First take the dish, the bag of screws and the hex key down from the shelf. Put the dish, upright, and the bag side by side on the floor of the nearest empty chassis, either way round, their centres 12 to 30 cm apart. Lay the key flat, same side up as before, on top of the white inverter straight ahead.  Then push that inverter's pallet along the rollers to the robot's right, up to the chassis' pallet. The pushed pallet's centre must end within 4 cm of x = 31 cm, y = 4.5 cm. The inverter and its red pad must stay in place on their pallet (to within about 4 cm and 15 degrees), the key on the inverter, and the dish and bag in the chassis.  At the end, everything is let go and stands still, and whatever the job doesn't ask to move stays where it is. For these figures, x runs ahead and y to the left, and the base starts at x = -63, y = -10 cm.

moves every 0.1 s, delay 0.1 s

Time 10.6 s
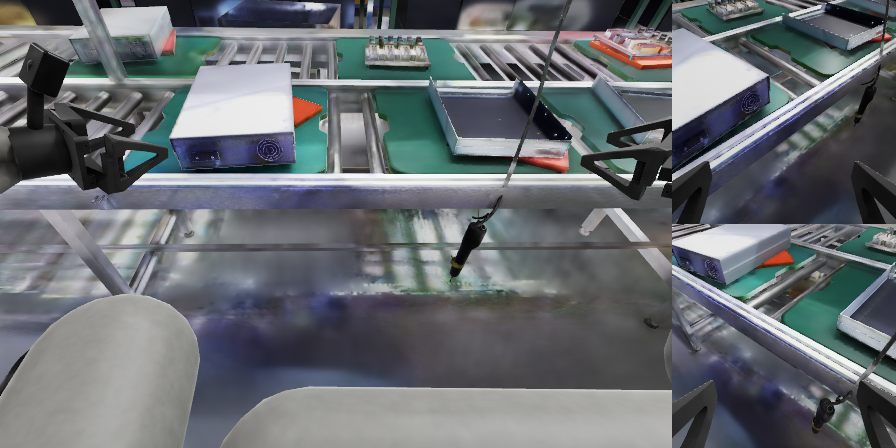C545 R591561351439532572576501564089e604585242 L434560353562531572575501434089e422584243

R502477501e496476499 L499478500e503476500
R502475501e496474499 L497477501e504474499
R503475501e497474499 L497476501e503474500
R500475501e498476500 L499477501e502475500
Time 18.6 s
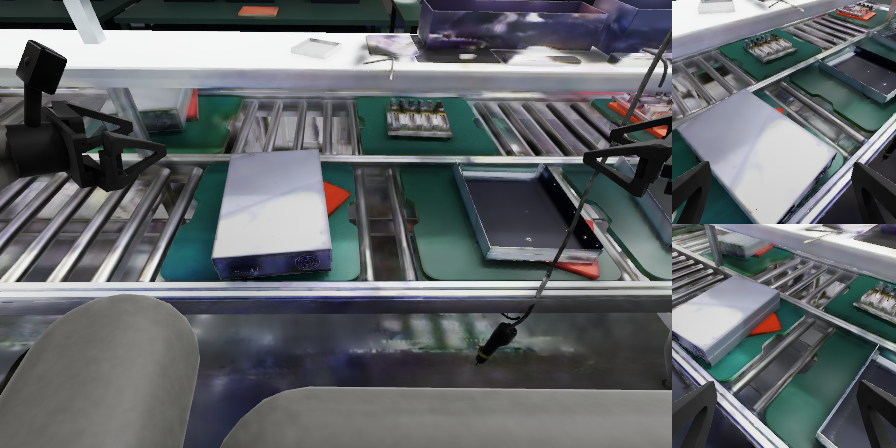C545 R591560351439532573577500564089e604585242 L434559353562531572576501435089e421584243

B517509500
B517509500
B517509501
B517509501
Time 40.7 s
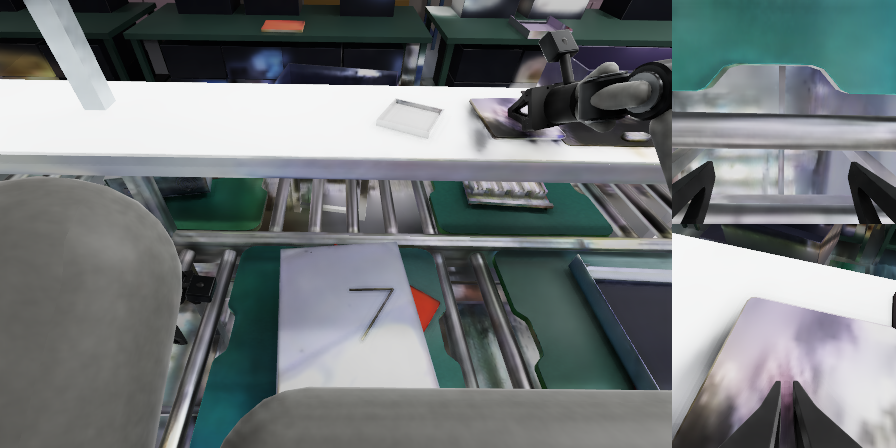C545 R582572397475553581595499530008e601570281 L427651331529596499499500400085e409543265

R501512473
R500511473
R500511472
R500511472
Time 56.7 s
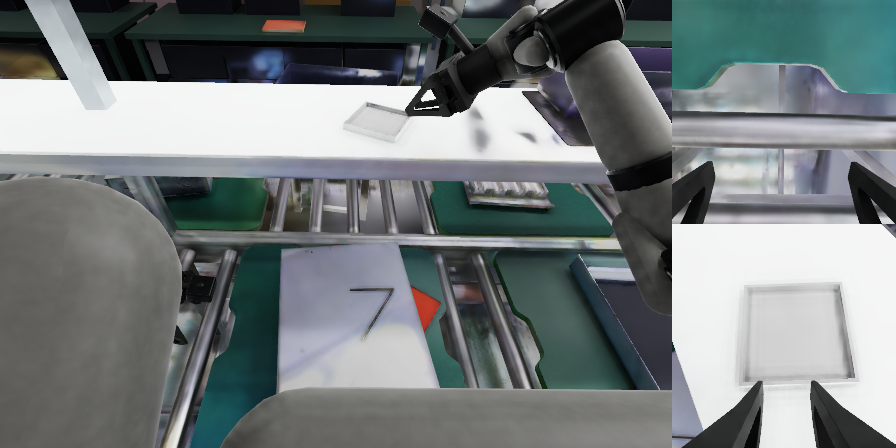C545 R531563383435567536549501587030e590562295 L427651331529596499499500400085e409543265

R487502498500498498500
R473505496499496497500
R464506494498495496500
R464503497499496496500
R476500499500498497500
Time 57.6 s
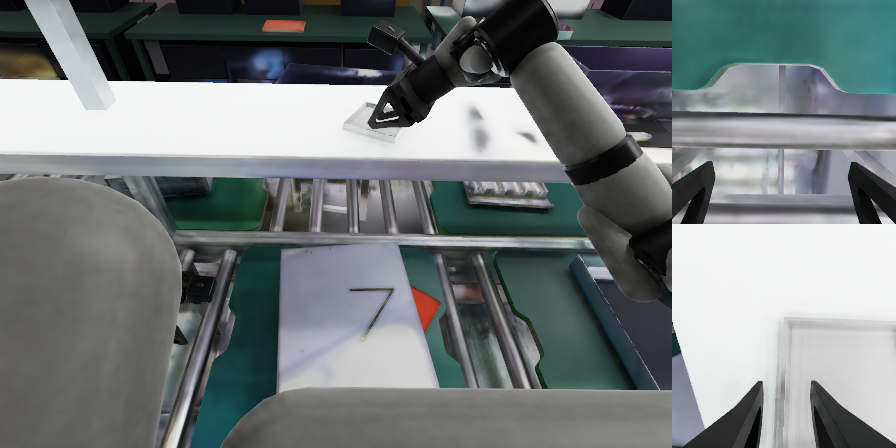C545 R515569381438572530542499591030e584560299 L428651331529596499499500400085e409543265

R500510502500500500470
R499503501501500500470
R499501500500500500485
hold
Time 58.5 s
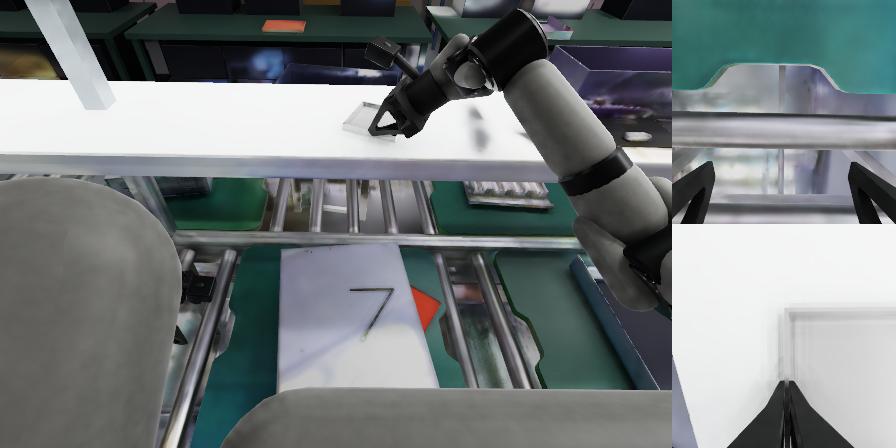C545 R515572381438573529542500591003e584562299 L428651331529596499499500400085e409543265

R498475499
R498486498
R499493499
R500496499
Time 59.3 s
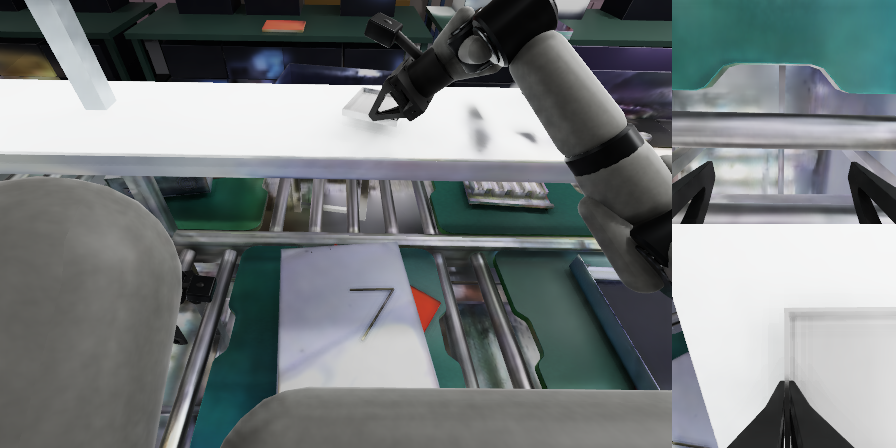C545 R514566381438573529542500591003e584558300 L428651331529596499499500400085e409543265

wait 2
R515499494500503500498
R531499489500506500498
R553500484501510499498
R565507480499512499498
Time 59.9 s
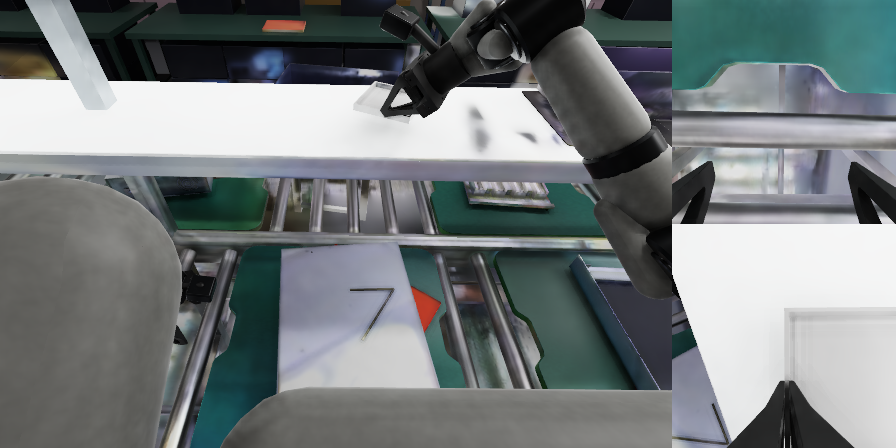C545 R521563378438571533547499589003e588559297 L428651331529596499499500400085e409543265

R569508477498512499498
R568508476498512499498
R567507475499512499498
R567508475498511499498
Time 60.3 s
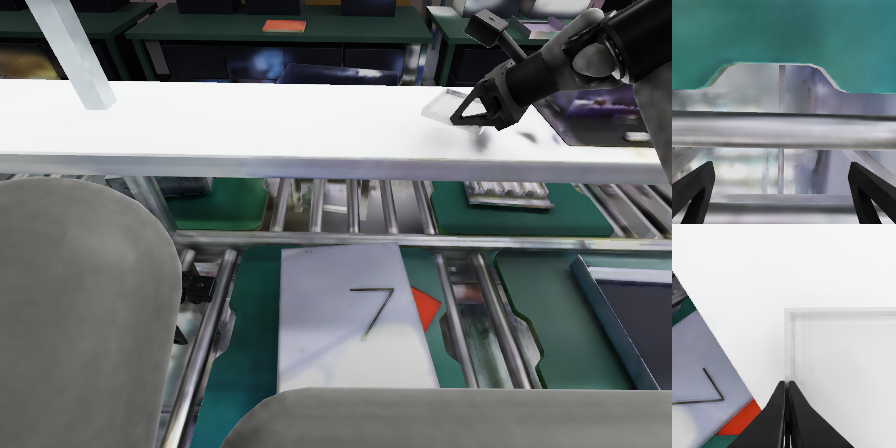C545 R549562370445571544561499579003e602564284 L427651331529596499499500400085e409543265

R566510475497511499498e528503457
R566509475498512499498e524502456
R567508476499512498498
R566509476498512498498
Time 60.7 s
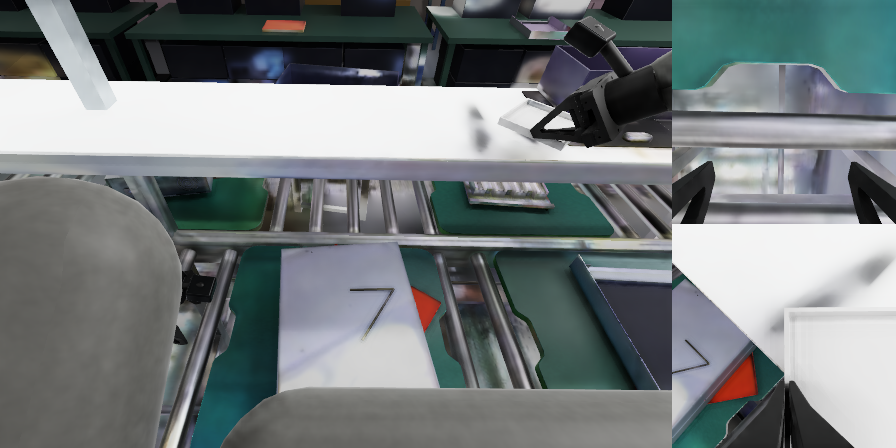C545 R577561360453570553574500567003e611566267 L427651331529596499499500400085e409543265

R563510475497511499498
R564509476497511499498
R566509477497511500498
R565508477498511499498
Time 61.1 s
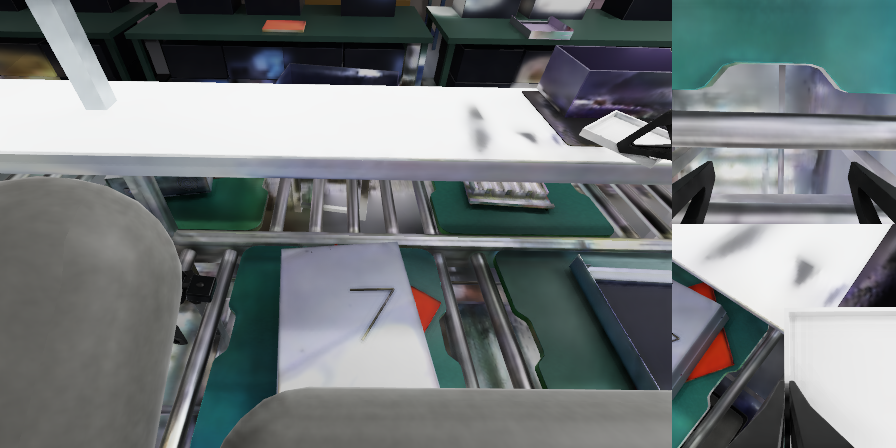C545 R603561351462571559584500554003e614568253 L427651331529596499499500400085e409543265

R567507477498512499498e505493469
R566507477498512499498e505490472
R563523481498513498498
R558538483498513498498
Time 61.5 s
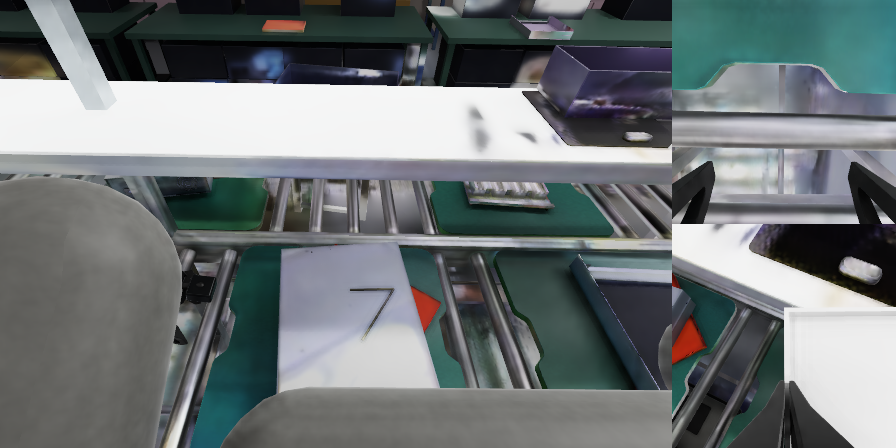C545 R629562341472571565592500540003e615568243 L427651331529596499499500400085e409543265

R544556489498513499498
R531567494499512500498
R518574498499509500498
R517572498499510499498
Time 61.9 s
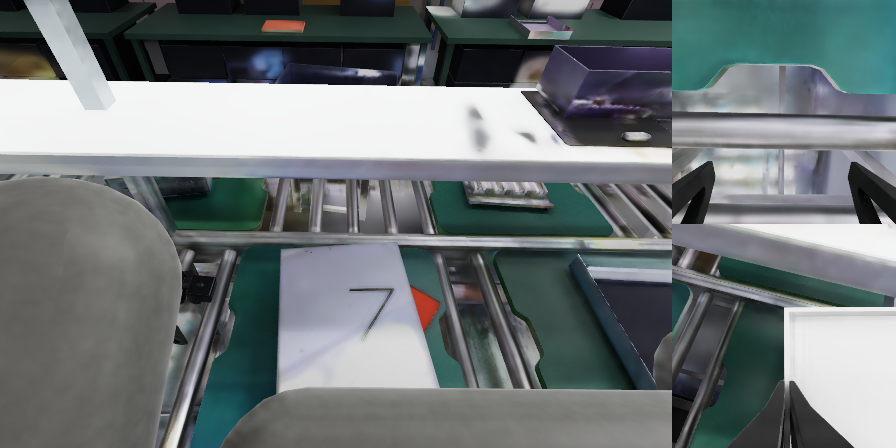C545 R645583338483572568597500525003e610576238 L427651331529596499499500400085e409543265

R517572498499510499498
R516572498500510500498
R517572498500510500498
R516571499499510499498
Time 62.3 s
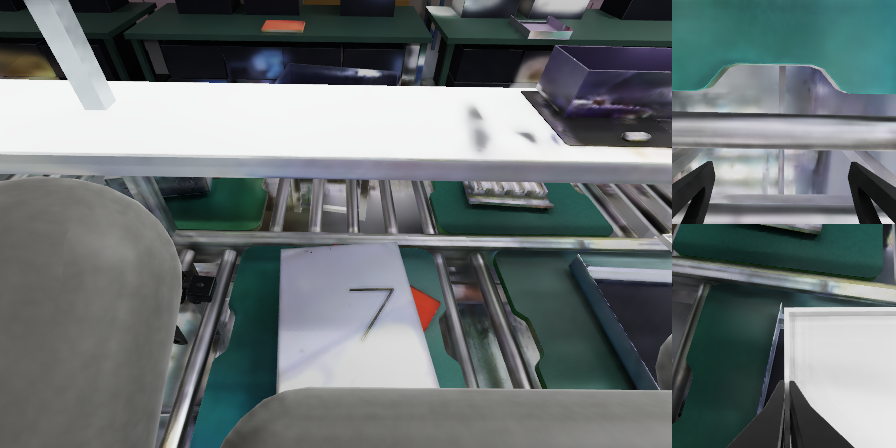C545 R651612338491572569599500513003e602587237 L428651331529596499499500400085e409543265

R513565499499508499498
R509556501500505499498
R507551501500503498498
R504551501
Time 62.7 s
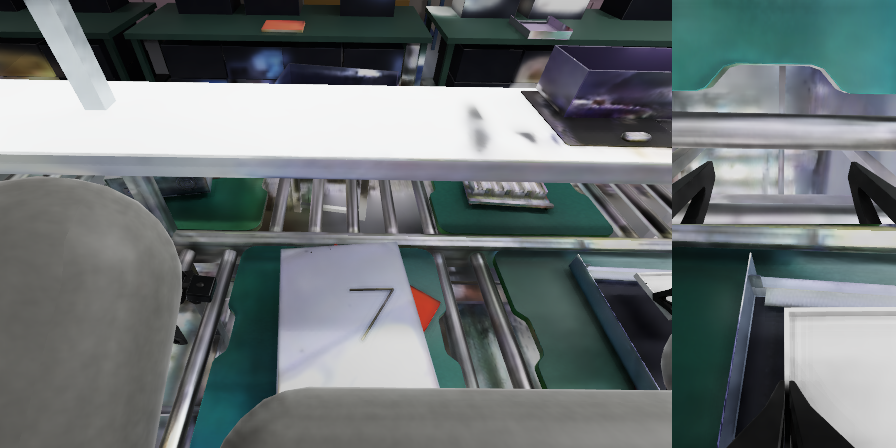C545 R655638337497572569600501503003e597593239 L428651331529596499499500400085e409543265

R502540501
R502529501
R502517502
R503510503
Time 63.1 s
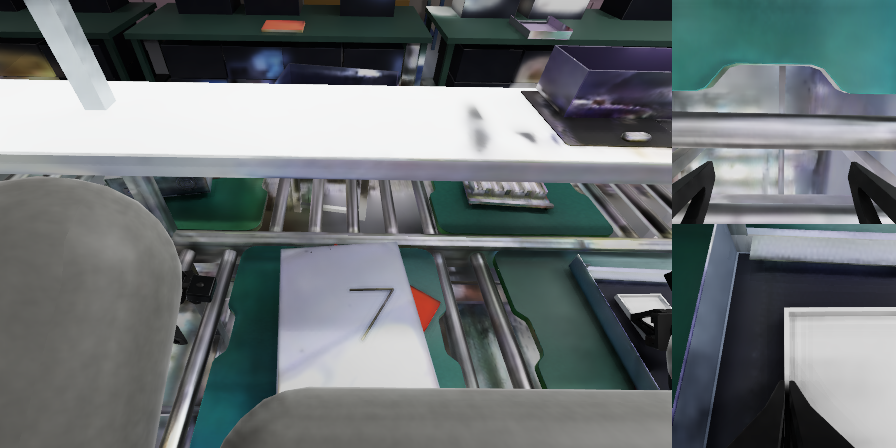C545 R655654337497573569600502502003e595594243 L428651331529596499499500400085e409543265

R501506501500500498530
R501503500500500498530
R501501500500500498522
R501501499
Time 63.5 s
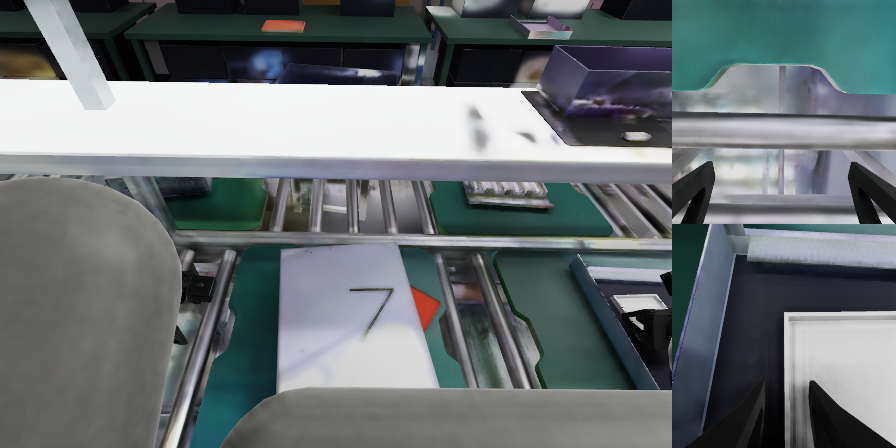C545 R656655338497572570600501503029e595594244 L428651331529596499499500400085e409543265

R501502499
R502502498
hold
hold
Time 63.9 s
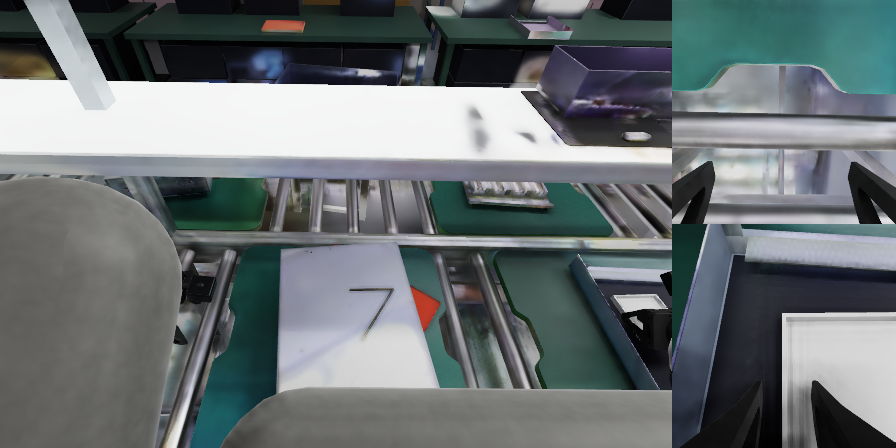C545 R656655338498572570600500503031e595594244 L428651331529596499499500400085e409543265

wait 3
R500493500 L504512500
R500487500 L508525500500501500500
R500479500 L513535498
R502474499 L515537497
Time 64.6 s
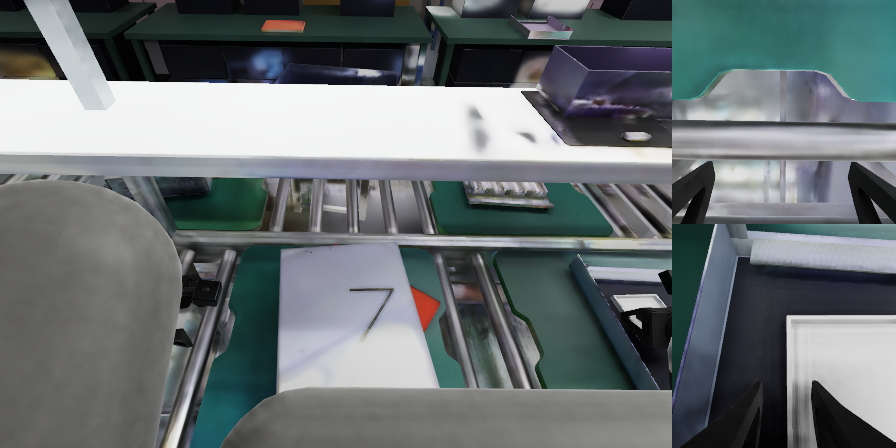C545 R655654338499572569600499503031e595594244 L430657332529596499498500400085e410547266

R506471493495500501500 L518524499
R509470487489500501500 L521512501
R515467483486499500500 L519503501
R517468483484499500500 L517500501
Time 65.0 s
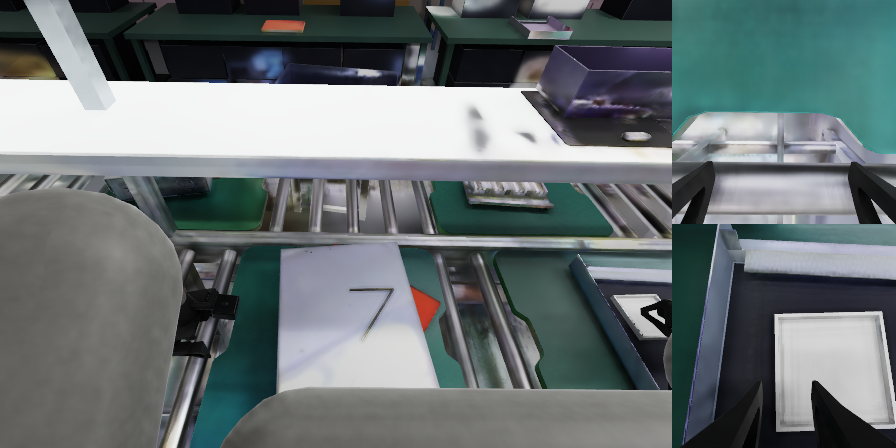C545 R658644334499579562600500501031e598591241 L436666331530596499499499400085e413555268

R514479487489500499500 L512499501
R513478488489499499500 L520498502
R513475484485499500500 L529499500
R513477488488499499500 L529498500501502498500
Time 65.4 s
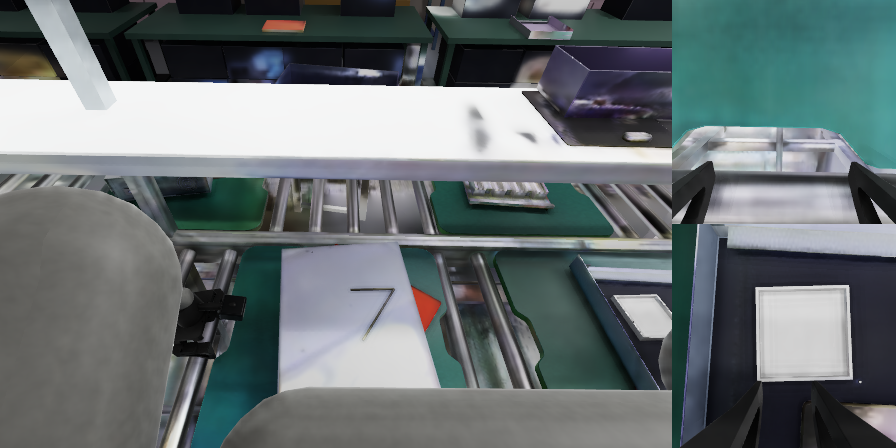C545 R664635327499589546600500501031e607583241 L438666331526597499500499400085e413555268

R513476490489499499500 L535498500501502497500
R512479484486500501500 L539498501501501497500
R513479485487501500500 L543498500501502497500
R510481491491500499500 L545498501501502497500
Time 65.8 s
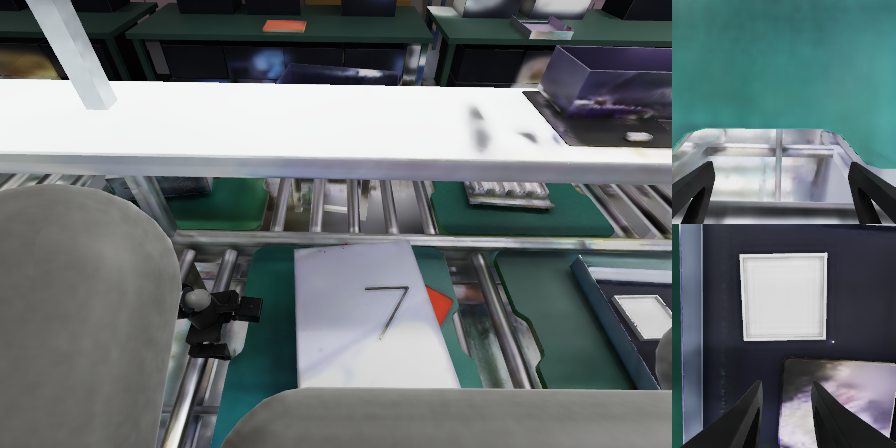C545 R670627322500595530600499501031e614572244 L446666330526597499500499400085e414556269

R503492495496499501500 L548498501501502496500
R500497498 L550497502501502496500
R498498500 L549497501501502496500
R498498500 L548497501501502496500
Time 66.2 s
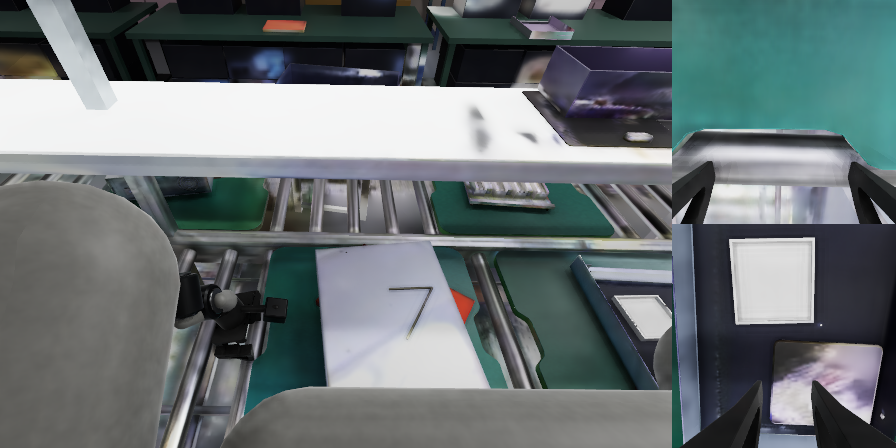C545 R671624320501597524600499501031e616568245 L459666330526597499500499400085e416559270

R498498500 L545497501501501497500
R498499500 L541496501
L533496501
L526497501
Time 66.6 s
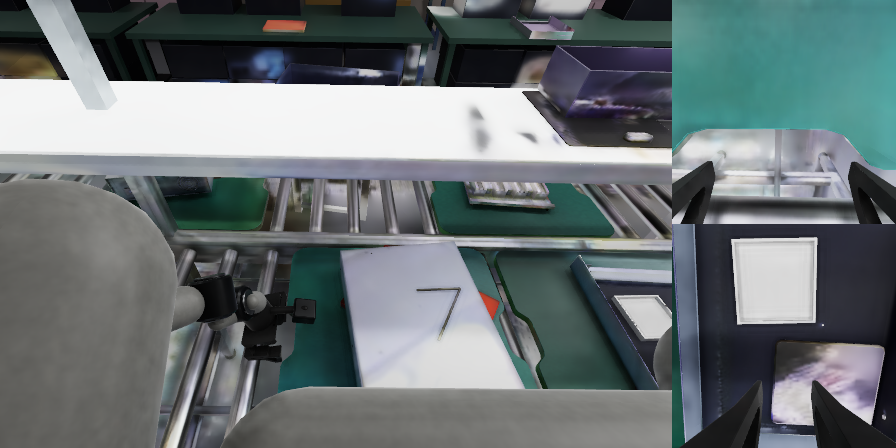C545 R671624320500597524600500501031e616568245 L472666329528596499500499400085e419563272

L507491501
L492485501
L484476502
L480474502
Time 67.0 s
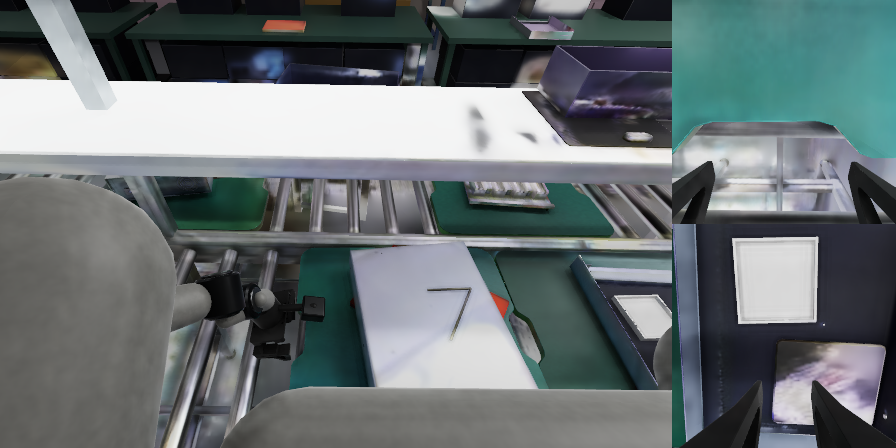C545 R671624320500597524600500501031e616568245 L475663329530596500499500400085e418562272

L485477502
L490481501
L492484499
L493485500
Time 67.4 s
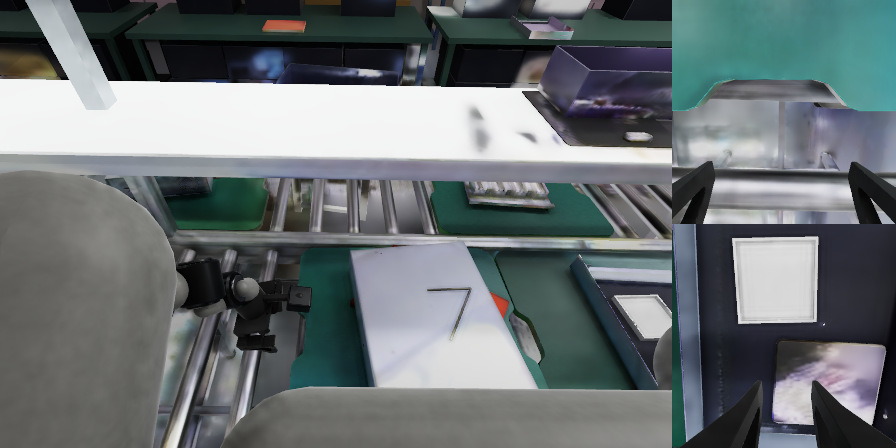C545 R671624320500597524600500501031e616568245 L469655330529596500499501400085e415554271

L494487501
L495489500
L498492500
L498493500
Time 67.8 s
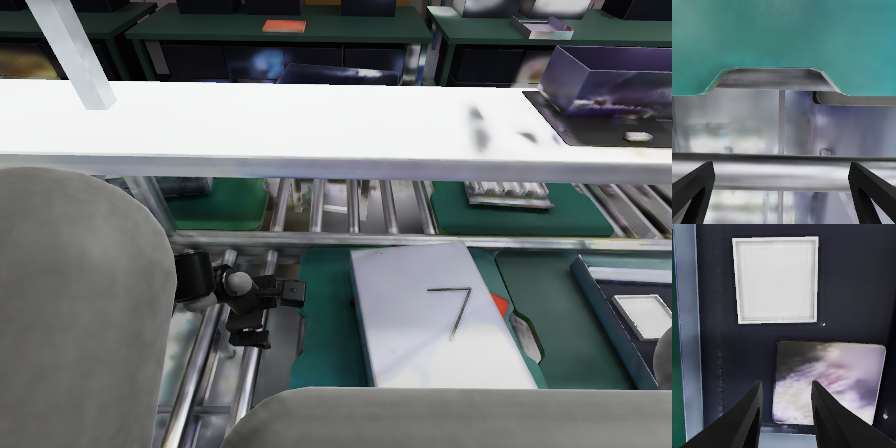C545 R671624320500597524600500501031e616568245 L467652330529596500499501400085e413551270

L498492500
L497490500
L497491500
L498495500
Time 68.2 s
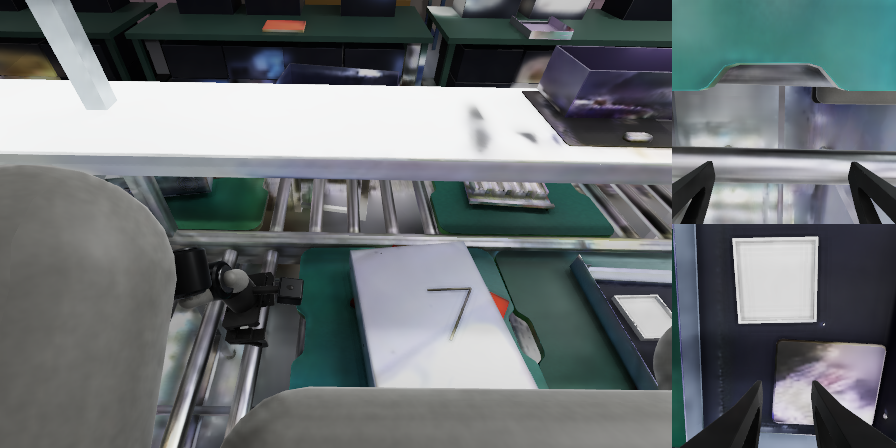C545 R671624320500597524600500501031e616568245 L466649330529596500499500400085e413549270

L500497500
L501498499
L501498499
L500497500
L500498500
hold
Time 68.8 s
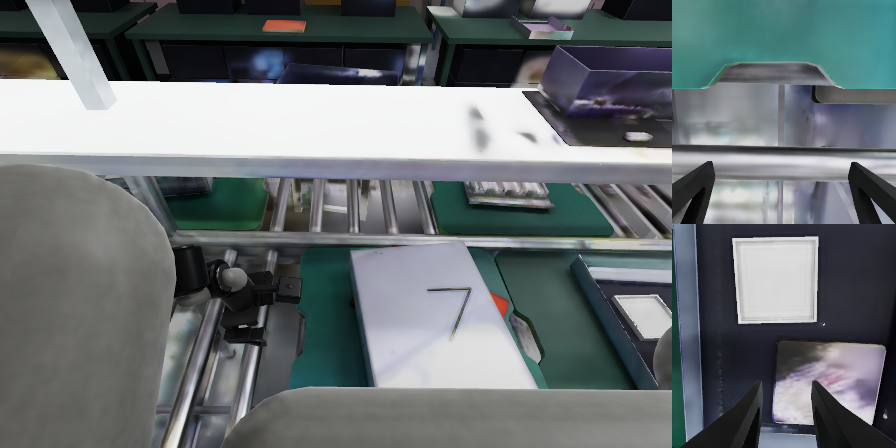C545 R671624320500597524600500501031e616568245 L466649330529596500499500400085e412548269

hold
hold
hold
hold
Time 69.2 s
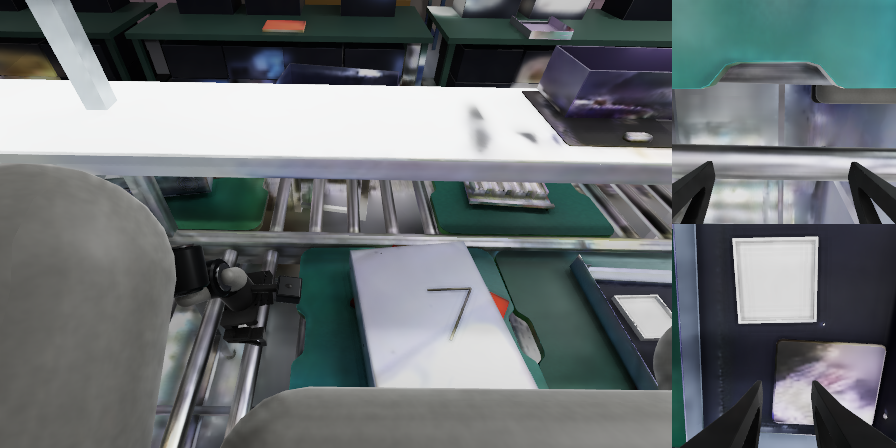C545 R671624320500597524600500501031e616568245 L466649330529596500499500400085e412548269

hold
hold
hold
hold
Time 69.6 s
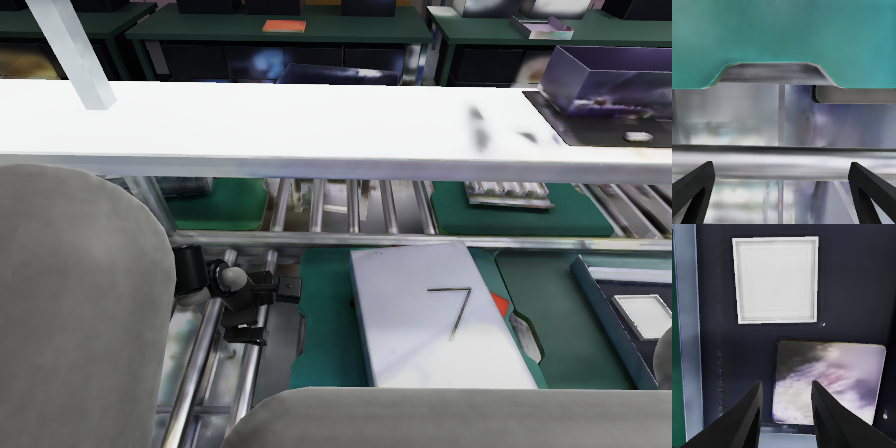C545 R671624320500597524600500501031e616568245 L466649330529596500499500400085e412548269

hold
hold
hold
hold
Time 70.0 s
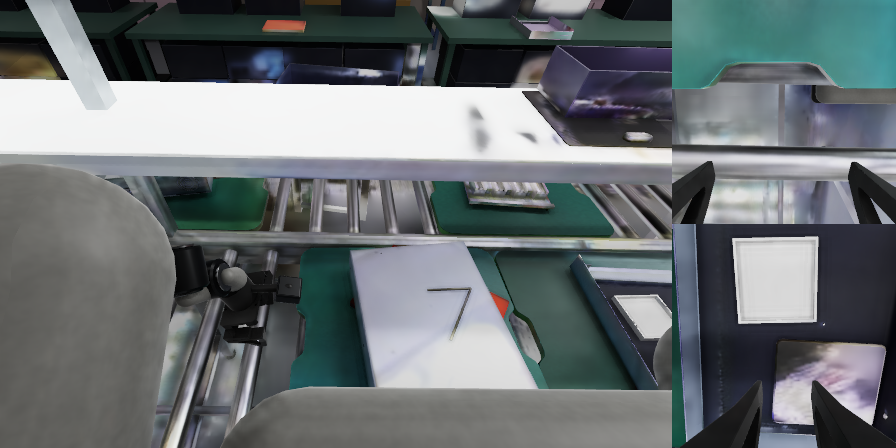C545 R671624320500597524600500501031e616568245 L466649330529596500499500400085e412548269

done
